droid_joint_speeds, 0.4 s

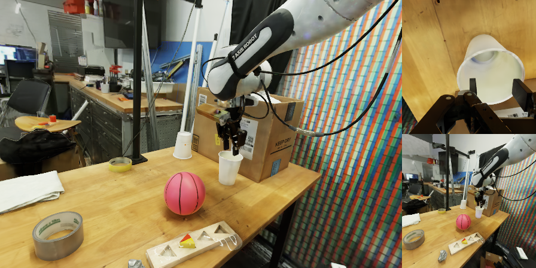R joints -10 13 -9 -113 -11 127 89, 557 -233 128, -4 -17 -98, 98 -21 0, 45. Camera 139 362 404, 66 -69 -30, -69 -71 10

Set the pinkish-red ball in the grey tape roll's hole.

[0.05, -0.22, 0.03, -0.22, 0.36, -0.01, -0.09, 0.44]
